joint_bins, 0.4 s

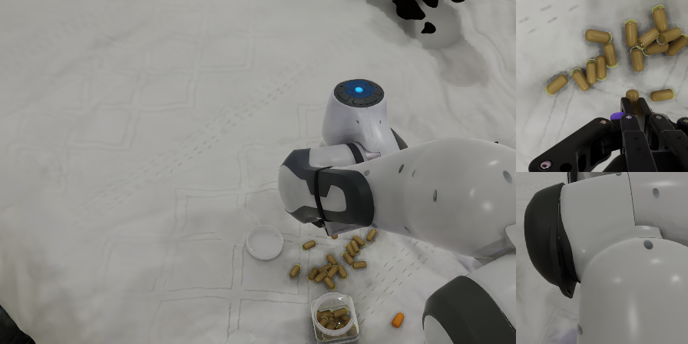R joints -13 56 -8 -83 11 138 -6, 675 -236 60, 1 0 -100, 34 94 1, 9. Camera 268 243 1011, 49 -37 -79, -61 -80 0

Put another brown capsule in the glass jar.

162 74 111 54 112 152 152 0
